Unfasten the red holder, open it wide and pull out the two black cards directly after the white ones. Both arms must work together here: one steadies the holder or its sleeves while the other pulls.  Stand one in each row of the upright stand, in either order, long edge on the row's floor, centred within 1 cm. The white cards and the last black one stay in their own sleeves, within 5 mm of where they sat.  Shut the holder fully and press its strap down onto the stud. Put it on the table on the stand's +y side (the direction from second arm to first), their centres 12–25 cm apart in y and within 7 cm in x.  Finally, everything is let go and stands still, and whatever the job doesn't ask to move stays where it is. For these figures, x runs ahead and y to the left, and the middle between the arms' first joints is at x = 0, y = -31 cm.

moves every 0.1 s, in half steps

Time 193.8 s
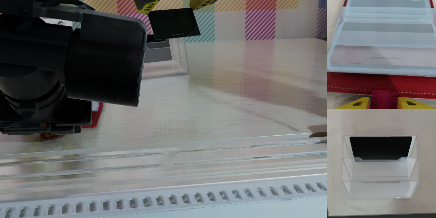C518 R501518441472572564590497542084 L466545373490559580599502511020

R486468512514498512500
R486470512512498512500
R488476512511500510500
R491484509507500507500
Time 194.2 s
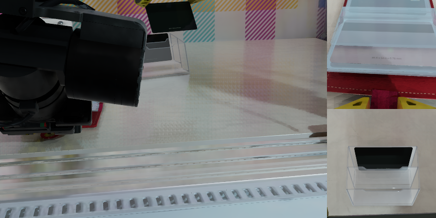C518 R500515442469568567590499543084 L466545373490559580599502511020

R493490505505500505500
R497496504
hold
hold
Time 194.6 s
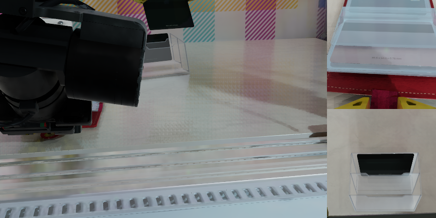C518 R499514442468566568590499543084 L466545373490559580599502511020

hold
hold
R490502525508502503500
R477500551515502506500
R468506568517502508500
